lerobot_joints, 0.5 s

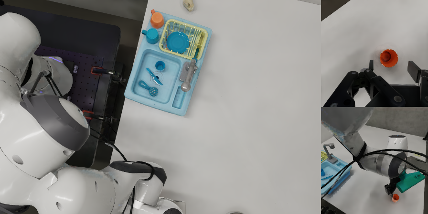R joints -35 44 -3 -108 -30 149 -62, 460 -400 89, -18 -22 -96, -80 60 1, 67. Camera 434 -72 1053, -1 6 -100, 98 20 0
{"j1.pos": -35.3, "j2.pos": 44.2, "j3.pos": -2.7, "j4.pos": -108.0, "j5.pos": -30.2, "j6.pos": 148.9, "j7.pos": -62.3, "grip.pos": 76}

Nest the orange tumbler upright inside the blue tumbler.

{"j1.pos": -35.6, "j2.pos": 45.7, "j3.pos": -2.7, "j4.pos": -107.4, "j5.pos": -30.6, "j6.pos": 149.9, "j7.pos": -62.1, "grip.pos": 75}
